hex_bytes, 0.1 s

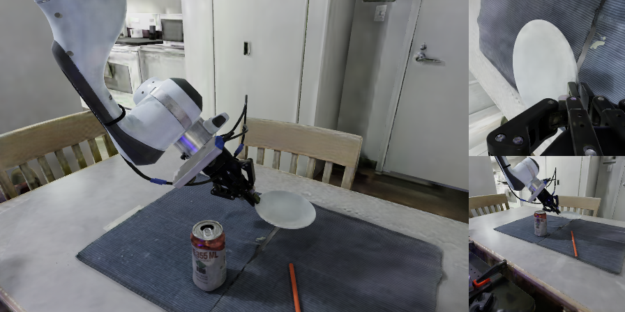R 44 405 618, 69 71 -16, -69 70 16, 5. Camera 487, 0 43 90, 100 0 0

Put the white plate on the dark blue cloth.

7FB81C7E680180B808FFF
